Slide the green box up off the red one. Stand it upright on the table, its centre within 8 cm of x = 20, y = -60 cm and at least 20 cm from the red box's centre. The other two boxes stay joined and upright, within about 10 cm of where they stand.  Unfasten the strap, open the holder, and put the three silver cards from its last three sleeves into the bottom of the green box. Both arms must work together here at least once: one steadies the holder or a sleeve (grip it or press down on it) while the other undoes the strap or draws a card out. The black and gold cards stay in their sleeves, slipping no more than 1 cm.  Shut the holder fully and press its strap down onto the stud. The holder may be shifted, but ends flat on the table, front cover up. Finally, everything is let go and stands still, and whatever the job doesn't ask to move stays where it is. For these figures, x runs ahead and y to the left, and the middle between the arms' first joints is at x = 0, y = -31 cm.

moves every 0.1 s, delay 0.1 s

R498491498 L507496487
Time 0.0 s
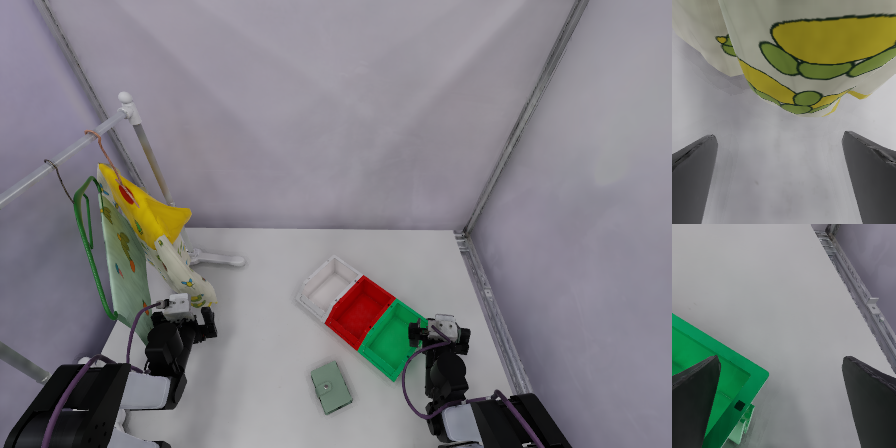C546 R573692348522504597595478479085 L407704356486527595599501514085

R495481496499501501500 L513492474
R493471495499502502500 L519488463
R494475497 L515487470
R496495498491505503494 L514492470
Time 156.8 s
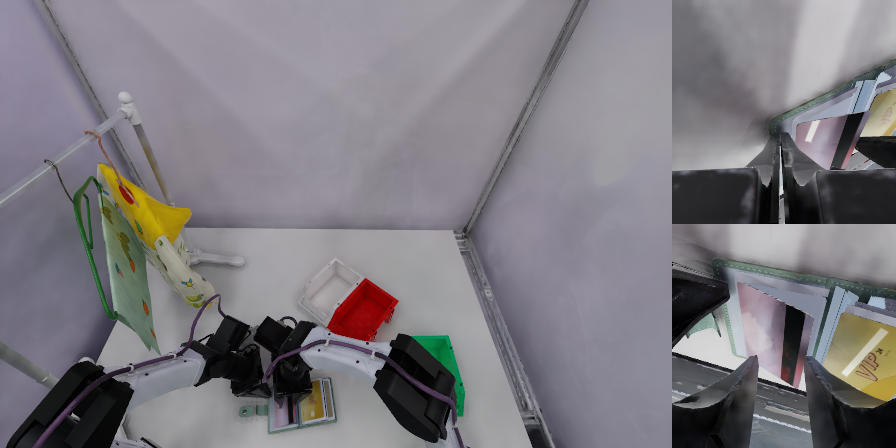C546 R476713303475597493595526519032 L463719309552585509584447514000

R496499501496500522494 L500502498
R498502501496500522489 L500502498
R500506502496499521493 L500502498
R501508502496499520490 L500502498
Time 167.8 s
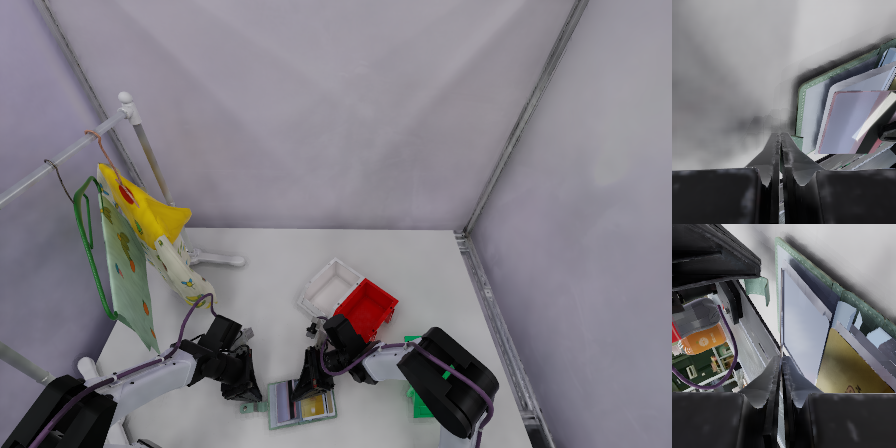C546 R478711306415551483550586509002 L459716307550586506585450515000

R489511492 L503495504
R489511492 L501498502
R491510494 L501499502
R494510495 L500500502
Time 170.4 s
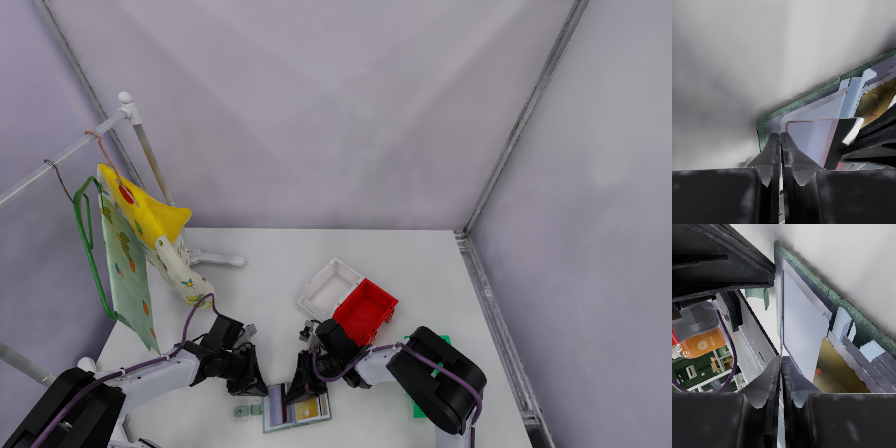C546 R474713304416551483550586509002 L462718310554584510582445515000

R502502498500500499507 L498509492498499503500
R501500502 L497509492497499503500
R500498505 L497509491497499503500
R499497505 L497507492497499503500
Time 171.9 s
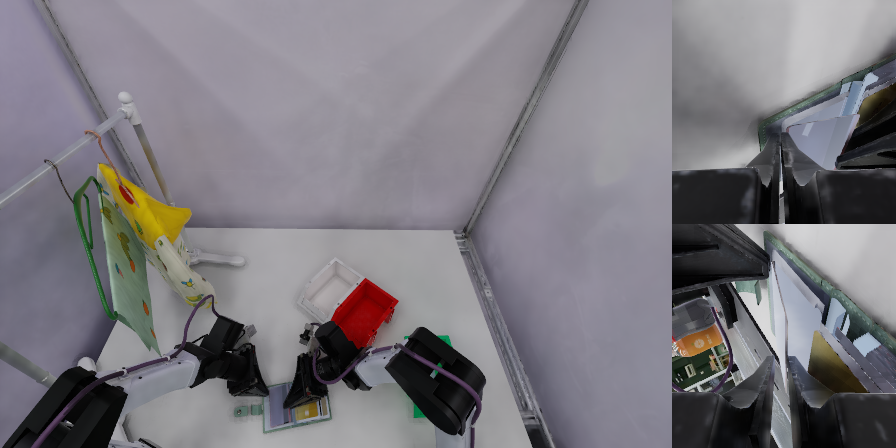C546 R475714302417552482551585509010 L462718310553584511582446516000

R499498501 L498506492498501502500
R499498501 L498506492498501502500
R499498501 L498506492498501502500
R499498501 L497506493498501503500
L497507493498501503500
R499498501 L497507493498501503500
R499498501 L497506493498501503500
L497506493498501503500
L497506492498501502500
L498506492498501502500
L498506492498501502500
L497507493498501503500
L497507493498501503500
L497507493498501503500
L497506493498501503500
R501498501 L497506493498501503500
R502497501 L497506493498501503500
R503497501 L497506492498501502500
R504498501 L498506492498501502500
R504500500 L497506493498501502500
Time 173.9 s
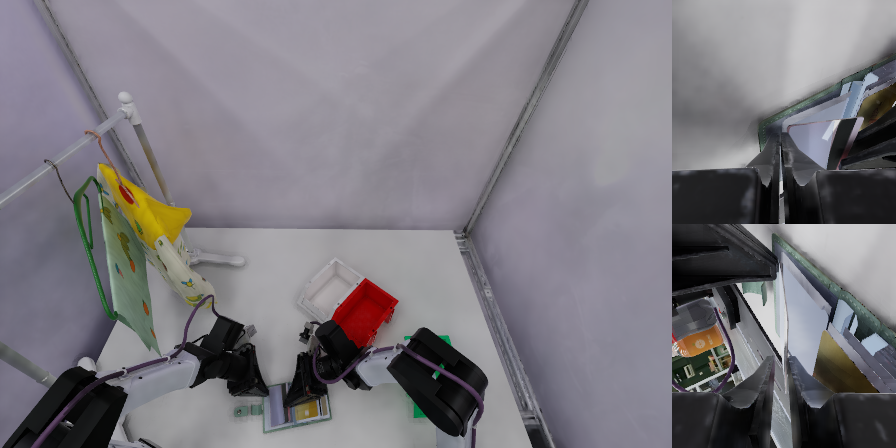C546 R475712303416551483550586510010 L462718310553584511582446517000

R504502499 L497506493498501503500
R504503498 L497506493498501503500
R504503497 L497506493498501503500
R504503497 L497506493498501503500
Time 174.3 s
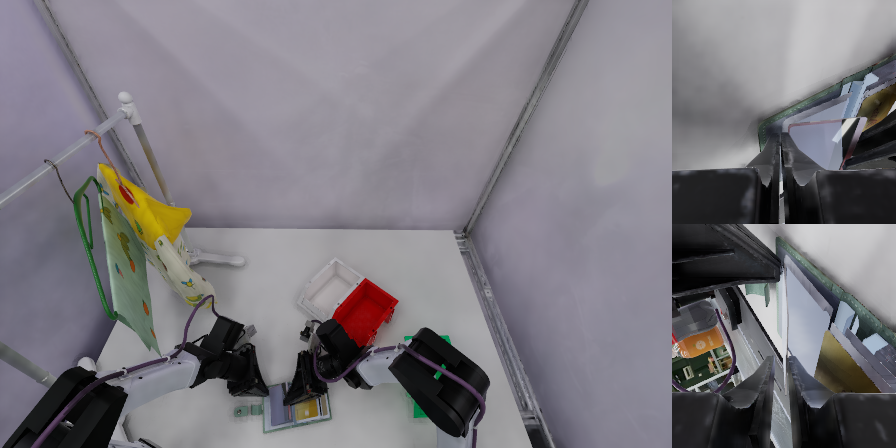C546 R475712304416551484550586511010 L462718310553584511582446517000

R503502496 L497506493498501503500
R503502496 L497506493498501502500
R502502497 L497506493498501502500
R502501497 L497506493498501502500
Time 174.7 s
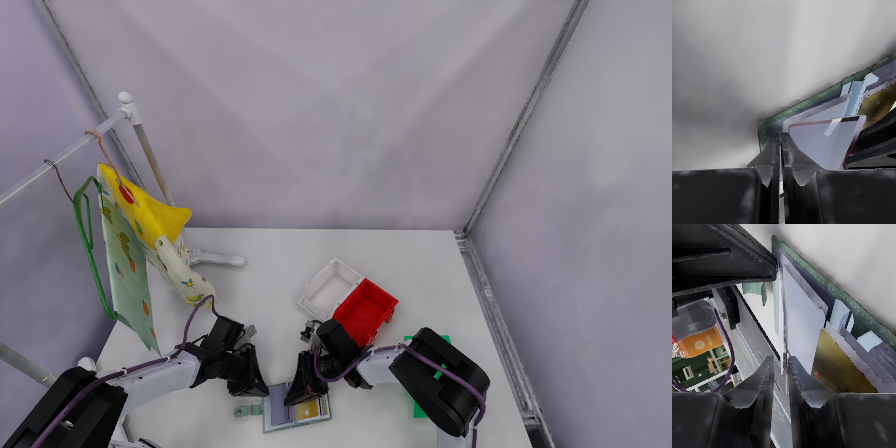C546 R475713304416552483551586510010 L462718310553584511582446517000

R501501498 L497506493498501503500
L497506493498501503500
L497506493498501503500
L497506493498501503500
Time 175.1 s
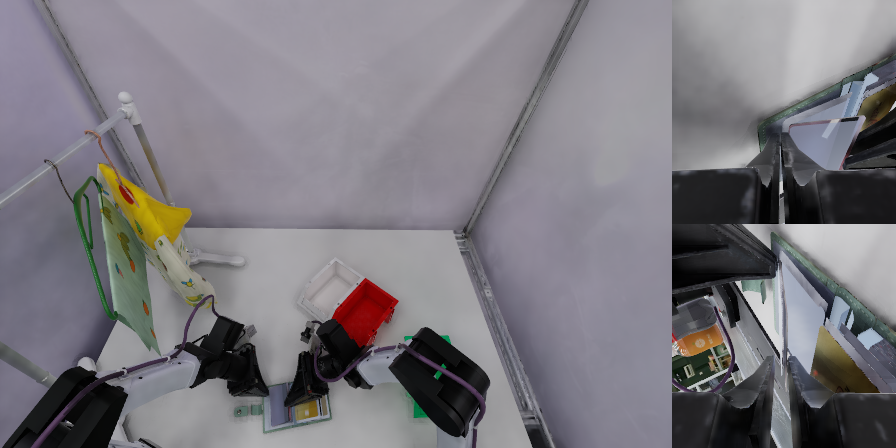C546 R475712303416552482551586510010 L462718310553584511582446517000

R503500500 L497506493498501503500
R504499500 L497506493498501503500
R504499500 L497506493498501502500
R503499499 L497506493498501502500
R502500498 L497506493498501502500
R502501498 L497506493498501503500
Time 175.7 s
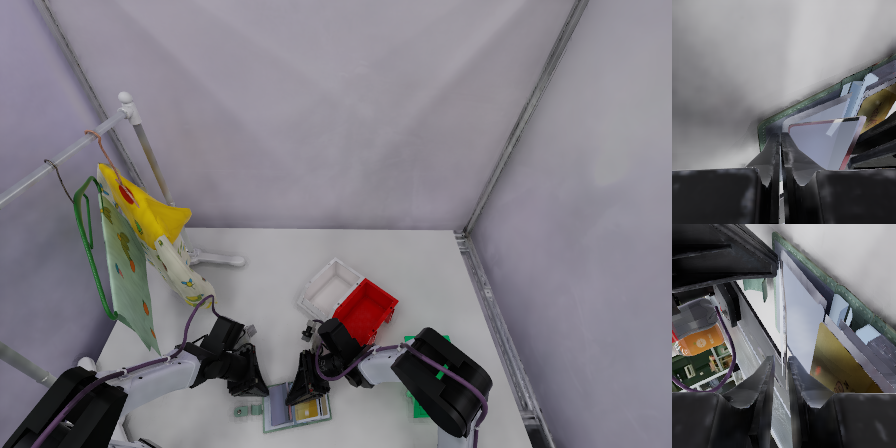C546 R476712304416551483550586510010 L462718310553584511582446517000

R502501498 L497506493498501503500
R501501498 L497506493498501503500
L497506493498501503500
L497506493498501503500
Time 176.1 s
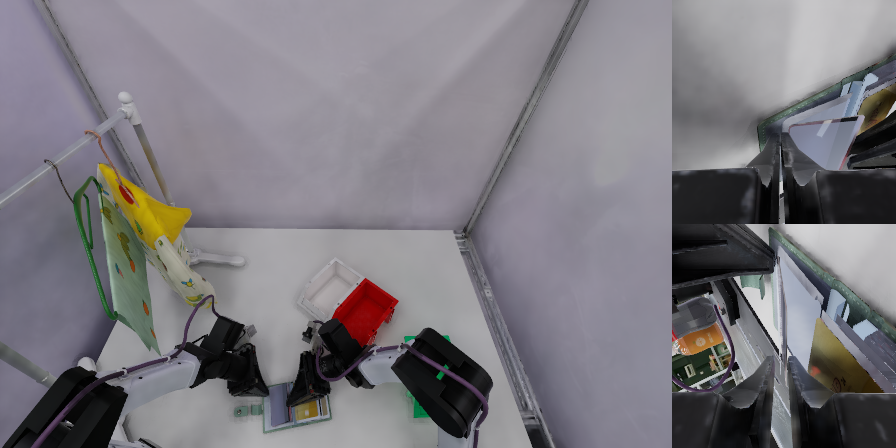C546 R476712303416552482551586510010 L462718310553584511582446517000

L497506493498501502500
R500500500500500500491 L497506493498501502500
R499500500500500500491 L497506493498501502500
L497506493498501503500
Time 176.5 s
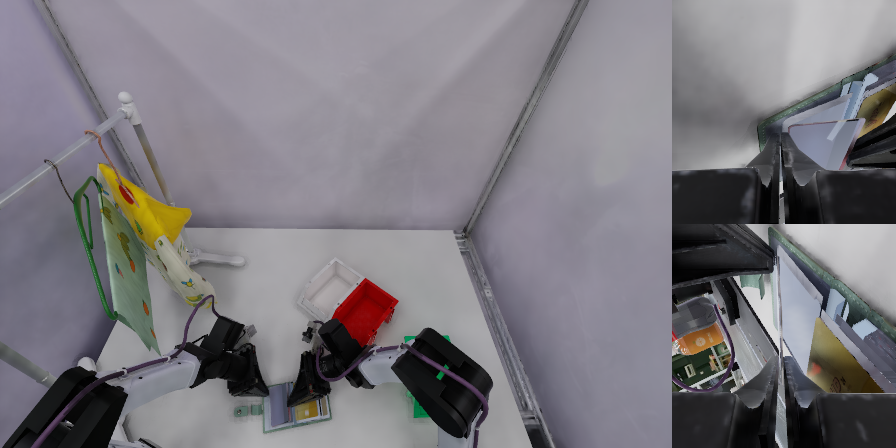C546 R477712303416552482551586510000 L462718310553584511582446517000

L497506493498501503500
L497506493498501503500
L497506493498501503500
L497506493498501503500
L497506493498501502500
L497506493498501502500
L497506493498501502500
L497506493498501503500
L497506493498501503500
L497506493498501503500
L497506493498501503500
R503499501500499500500 L497506493498501503500
R505497502 L497506493498501502500
R506497502500498500500 L497506493498501502500
R508496503 L497506493498501502500
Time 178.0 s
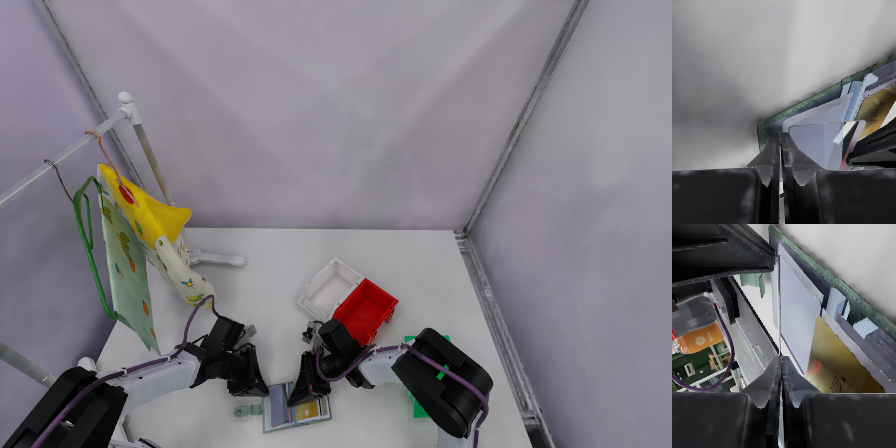C546 R477712303416552482551586510000 L462718310553584511582446517000

R509495503500497501500 L497506493498501503500
R507495502 L497506493498501503500
R507494502500497500500 L497506493498501503500
R507493503500498498500 L497506493498501503500
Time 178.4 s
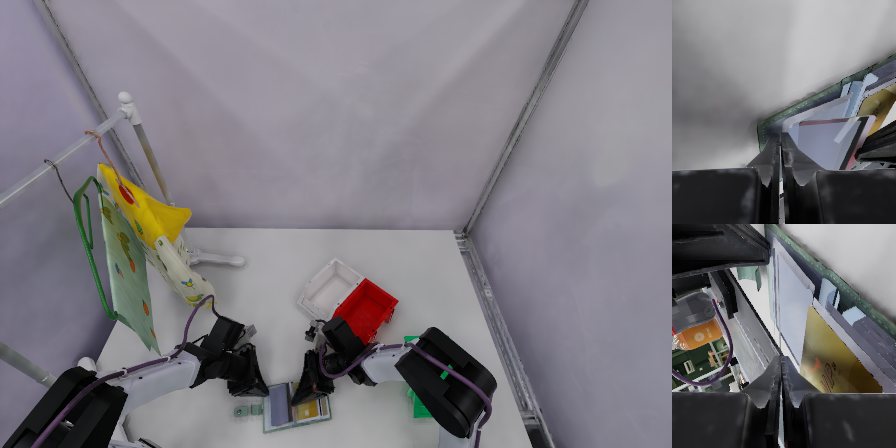C546 R479712304417552480551585510000 L462718310553584511582446517000

R507493502 L497506493498501503500
R507492502501498498500 L497506493498501502500
R507491503501498497500 L497506493498501502500
R506492504502499498500 L497506493498501502500
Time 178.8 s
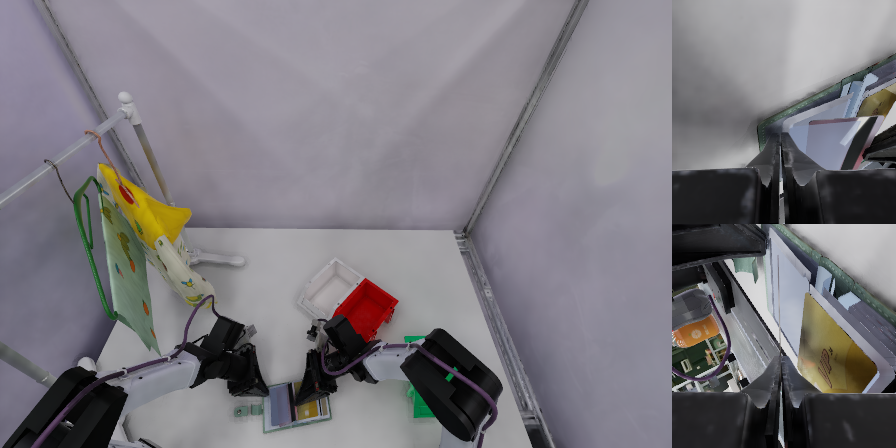C546 R481711303419554479553584511000 L462718310553584511582446517000

R504493505 L497506493498501503500
R502496505 L497506493498501503500
R502498505 L497506493498501503500
R501498505 L497506493498501503500
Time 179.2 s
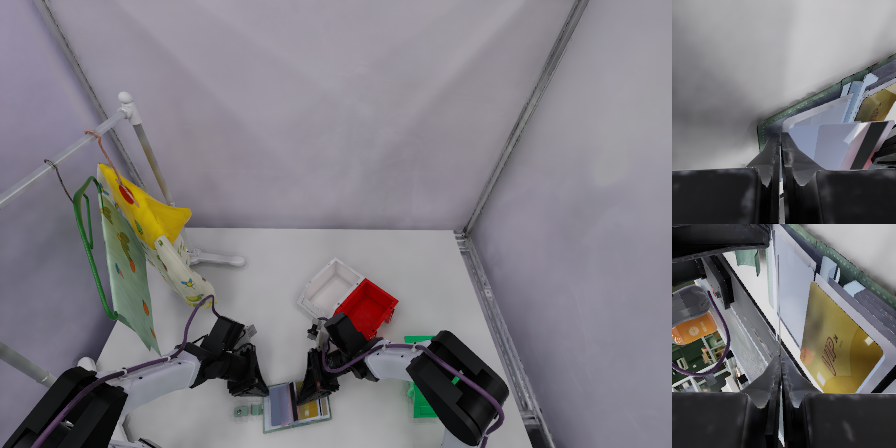C546 R482710303419555479554583512000 L462718310553584511582446517000

R500498505 L497506493498501502500
R499497504 L497506493498501502500
R499498503 L497506493498501503500
R499499502 L496506493498501503500
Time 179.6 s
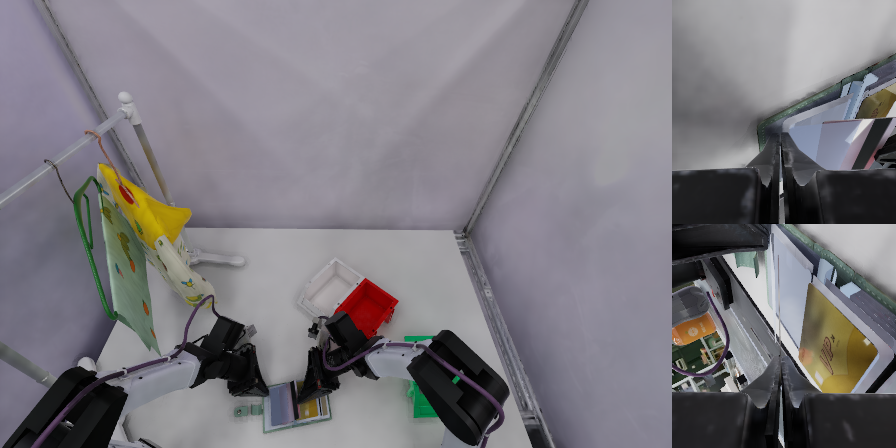C546 R482709304419555479554583512000 L462718310553584511582446517000

L496506493498501503500
L497506493498501503500
L497506493498501503500
R509492503501500494500 L497506493498501503500
R517485506502500489500 L497506493498501502500
R528473509504500484500 L497506492498501502500
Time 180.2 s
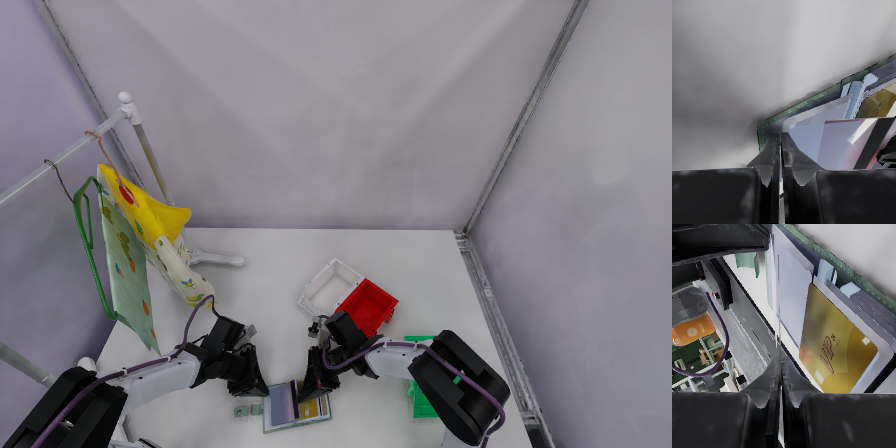C546 R484706307422559481558581514000 L462718310553584511582446517000

R535468508504500480500 L497506493498501502500
R545463505503499477500 L496506493498501503500
R553463503501499473500 L496506493498501503500
R559476498497500475500 L496506493498501503500
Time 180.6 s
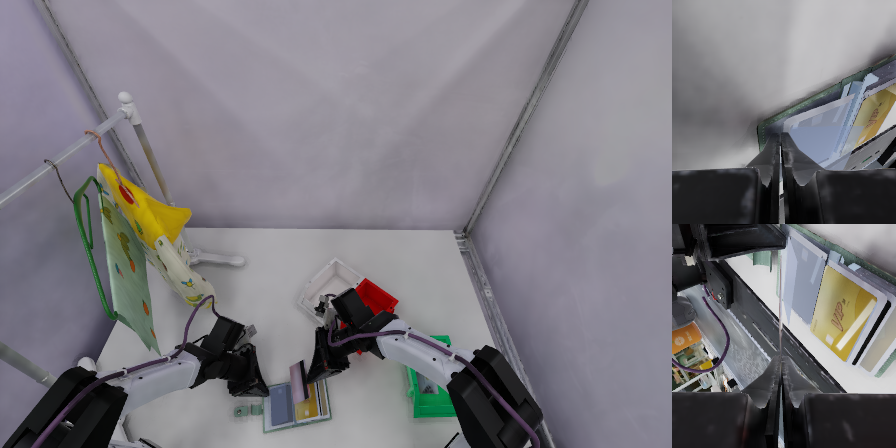C546 R491691313429570489567572521000 L462718310553584511582445517000

R561488494494501479500 L496506493498501503500
R561498489492502483500 L496506493498501503500
R558500490492502486500 L496506493498501503500
R553496493495502490500 L497506493498501503500
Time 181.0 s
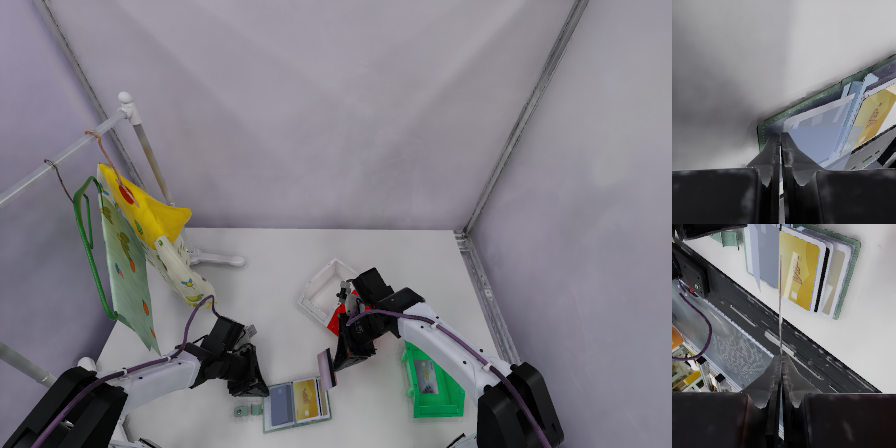C546 R508685315440579491578561516000 L462718310553584511582445517000

R551493496497501492500 L497506493498501503500
R538495494497500494500 L496506493498501503500
R537496495497499494500 L497506493498501502500
R538497495496499495500 L497506493498501502500
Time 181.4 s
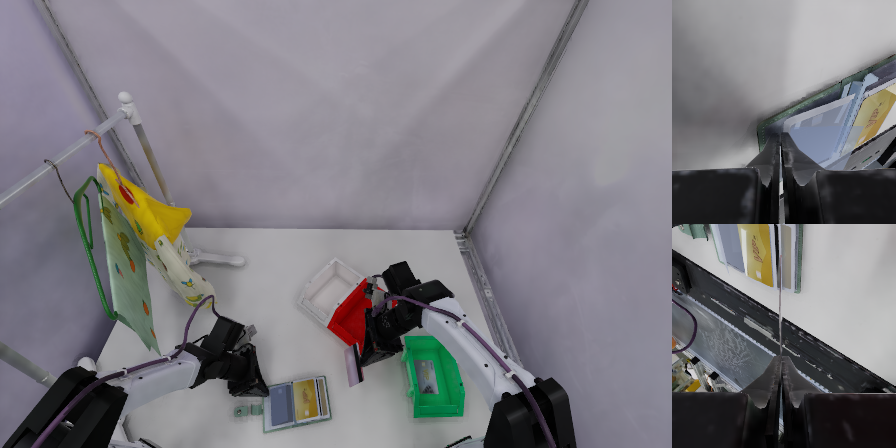C546 R521682317444582493581557513000 L462718310553584511582445517000

R545497498496501494500 L496506493498501503500
R535498497496501495500 L496506493498501503500
R535499495496500495500 L496506493498501503500
R536500494496499496500 L496506493498501503500
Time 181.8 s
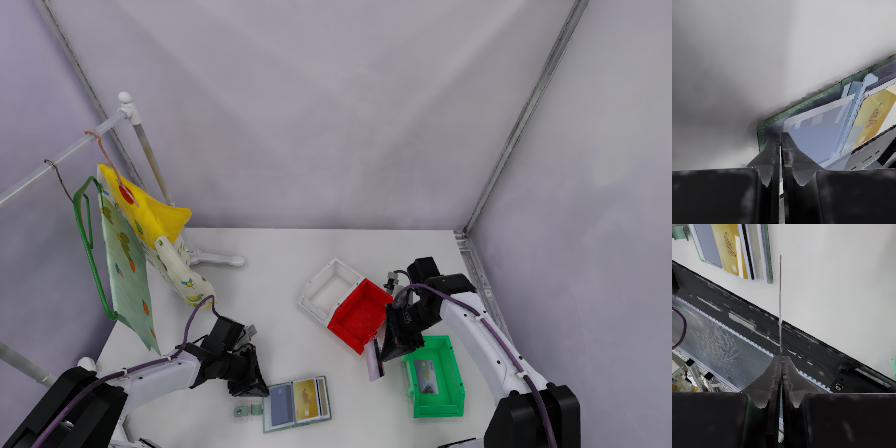C546 R532680319447584496584554510000 L462718310553584511582445517000

R544499496496501496500 L496506493498501503500
R537501497496501496500 L496506493498501503500
R535503496495500496500 L496506493498501503500
R536505495494499497500 L496506493498501503500
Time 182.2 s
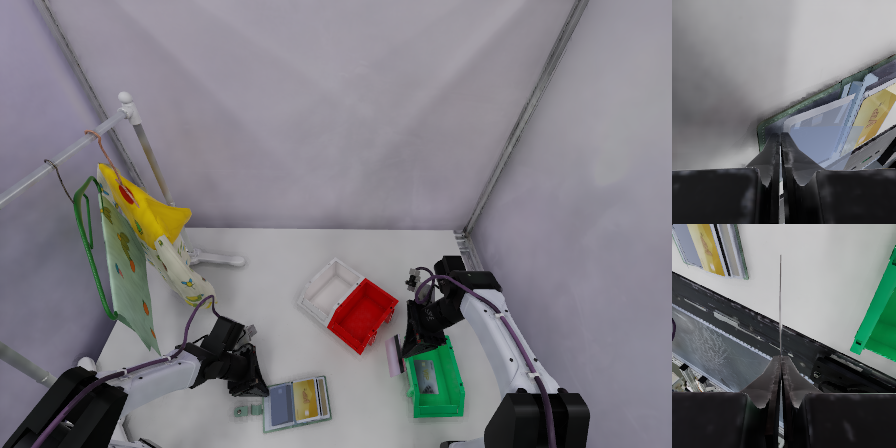C546 R546679321449586501586550508000 L462718310553584511582445517000

R542506498494500497500 L496506493498501502500
R535508497493501498500 L497506493498501502500
R533513496493500498500 L496506493498501503500
R533517496493500498500 L496506493498501503500
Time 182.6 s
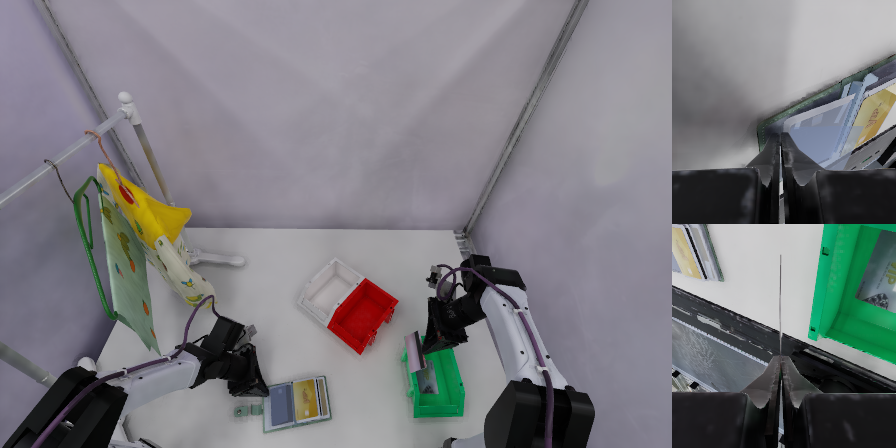C546 R556679323452588504588548505000 L462718310553584511582445517000

R532518497493501498500 L496506493498501503500
R526529497493501499500 L496506493498501503500
R515539496493498500500 L496506493498501503500
R509546496494497501500 L496506493498501503500
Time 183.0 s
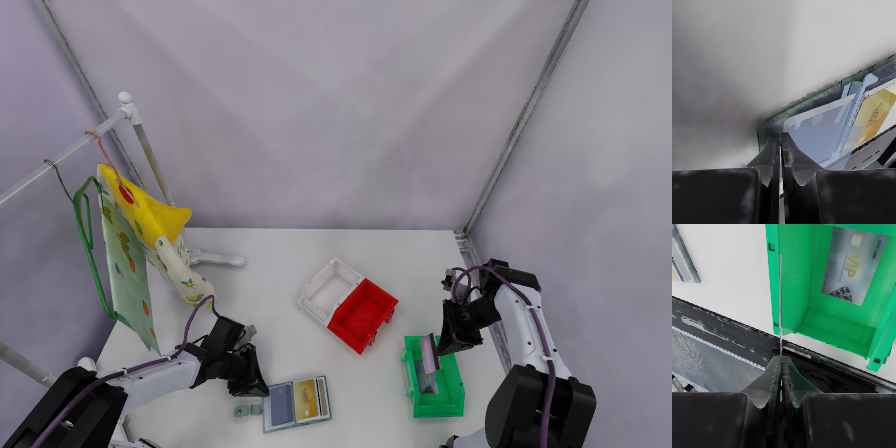C546 R565683323454589504589546502000 L462718310553584511582445517000

R505550495494498501500 L496506493498501503500
R503546496495499501500 L496506493498501502500
R501540497496499500500 L497506493498501502500
R500534498496499501500 L497506493498501503500
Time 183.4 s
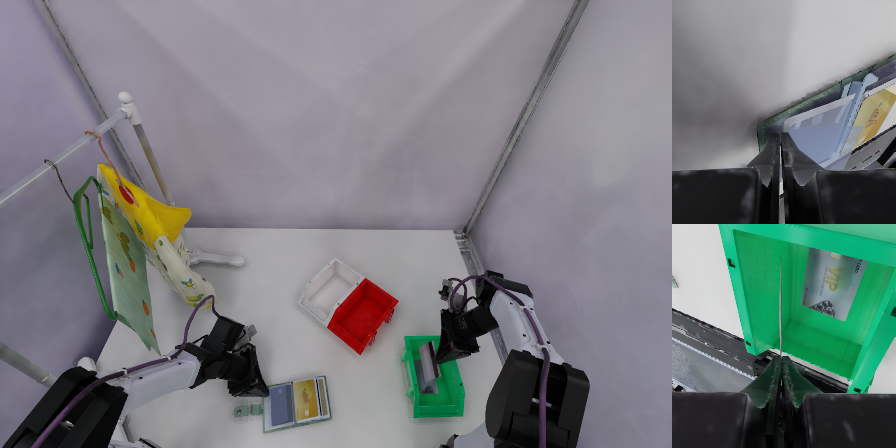C546 R567694323454589502589546503000 L462718310553584511582445517000

R500529497495500501500 L496506493498501503500
R499526495495500501500 L496506493498501503500
R498524492494500501500 L496506493498501503500
R497523491494500502500 L496506493498501503500
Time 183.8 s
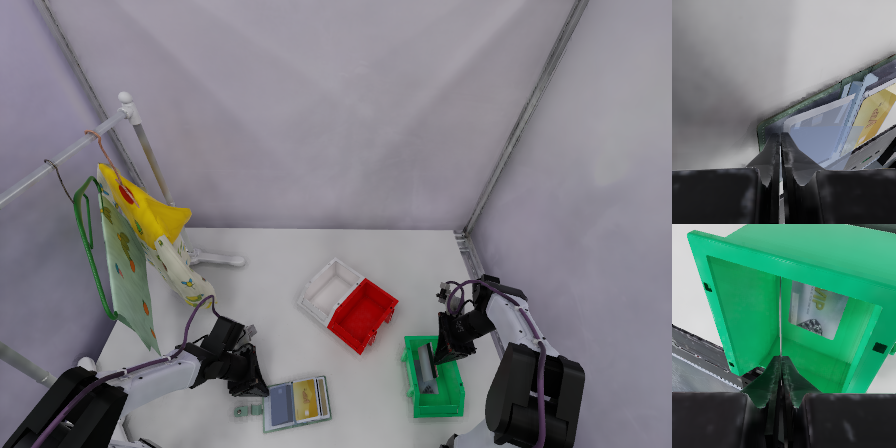C546 R567699324454589503589545504000 L462718310553584511582445517000

R497522491493500502500 L496506493498501503500
R497522490493500502500 L496506493498501503500
R497522490493500502500 L497506493498501502500
R496520489493500502500 L497506493498501502500
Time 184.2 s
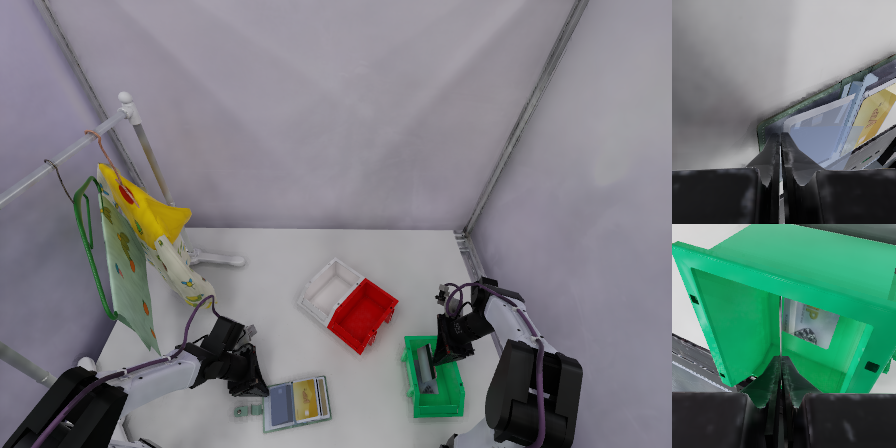C546 R567703325455589503589545504000 L462718310553584511582445517000

R496517489493500502500 L496506493498501503500
R496514489493500502500 L496506493498501503500
R496513489492500502500 L496506493498501503500
R496512488492500502500 L496506493498501503500
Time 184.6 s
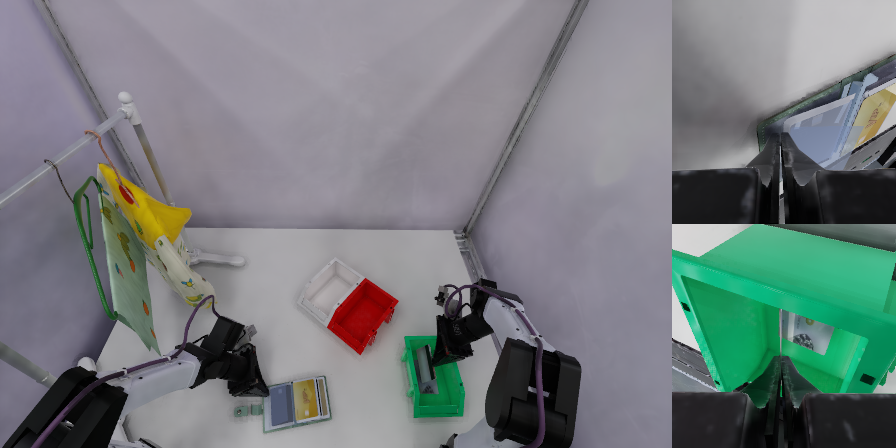C546 R568704325455589504589545504000 L462718310553584511582445517000

R496512488492500502500 L496506493498501503500
R496510489493500502500 L496506493498501503500
R497506492495500501500 L496506493498501503500
R499502497 L496506493498501503500
